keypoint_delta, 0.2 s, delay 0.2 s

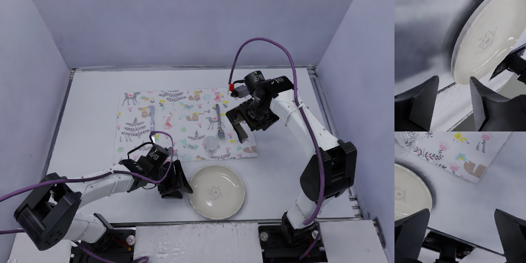R 190 785 475, -13 97 20, 85 0 53, 89. L -38 904 309, 62 78 11, 76 -63 18, 46. Camera 949, 1 85 52, 100 -1 0

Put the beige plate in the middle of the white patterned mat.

R500500500496500498504500502 L514516498483512501517485510
